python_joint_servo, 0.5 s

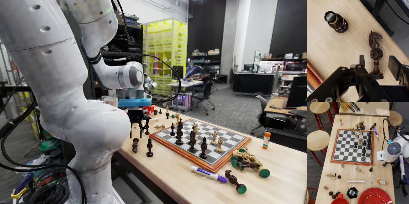R joints 22 -20 13 -158 -1 124 -14, 263 160 60, -16 -23 -96, -75 66 -3, 39. Camera -103 -384 399, 64 73 -26, 75 -66 0
arm.servo_j([0.388, -0.350, 0.227, -2.750, -0.020, 2.167, -0.243])
arm.gripper.move(0.039)

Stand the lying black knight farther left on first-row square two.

arm.servo_j([0.389, -0.350, 0.222, -2.750, 0.020, 2.166, -0.278])
